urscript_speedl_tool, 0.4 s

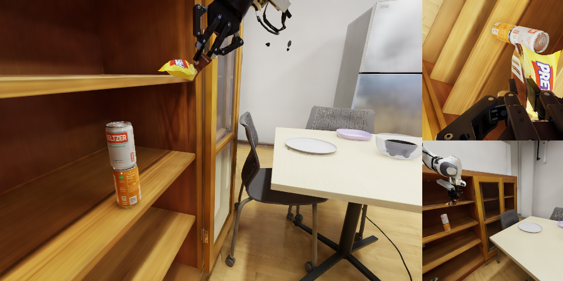R -23 -36 509, -53 85 -3, -81 -51 -28, 17. Camera 385, 0 30 95, 100 0 0

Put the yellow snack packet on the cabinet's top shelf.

speedl(in_tool([0.017, 0.144, 0.027, -0.09, -0.11, 0.09]), a=5)
rq_move(206)
